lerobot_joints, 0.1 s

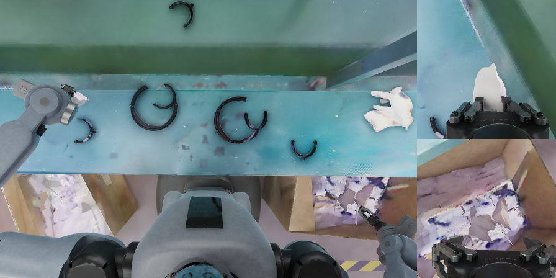R joints -155 47 70 104 83 -25 12, -47 -624 -55, 8 -23 -97, -58 -80 15, 102. L joints 147 8 -99 -115 -157 -13 -76, 371 447 93, 13 28 -95, 90 -44 -1, 30. Camera 286 -14 1066, -4 1 -100, 0 -100 -1
{"right_j1.pos": -154.8, "right_j2.pos": 47.4, "right_j3.pos": 70.4, "right_j4.pos": 104.2, "right_j5.pos": 82.8, "right_j6.pos": -25.5, "right_j7.pos": 11.6, "right_grip.pos": 99, "left_j1.pos": 146.6, "left_j2.pos": 7.7, "left_j3.pos": -98.8, "left_j4.pos": -114.6, "left_j5.pos": -156.5, "left_j6.pos": -12.7, "left_j7.pos": -76.1, "left_grip.pos": 29}

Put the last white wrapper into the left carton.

{"right_j1.pos": -154.8, "right_j2.pos": 47.4, "right_j3.pos": 70.4, "right_j4.pos": 104.2, "right_j5.pos": 82.8, "right_j6.pos": -25.5, "right_j7.pos": 11.6, "right_grip.pos": 100, "left_j1.pos": 143.7, "left_j2.pos": 6.5, "left_j3.pos": -101.1, "left_j4.pos": -116.9, "left_j5.pos": -157.5, "left_j6.pos": -11.8, "left_j7.pos": -80.0, "left_grip.pos": 0}
